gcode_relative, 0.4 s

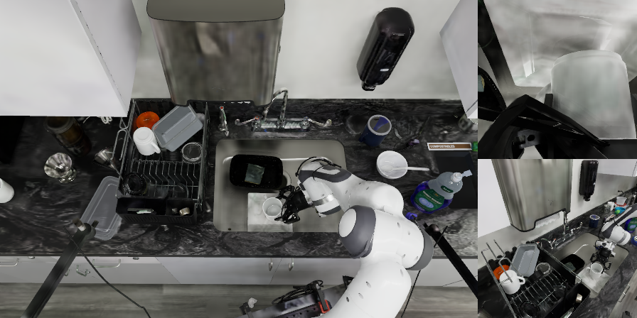R 516 -81 -72, 14 71 -69, -98 21 1, 78. Camera 95 193 1330, 43 -13 -89, -29 -96 0

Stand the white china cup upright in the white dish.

G91 G1 X-0.4 Y-1.3 Z-9.8 A4.2 B-1.0 C0.0 S38.4
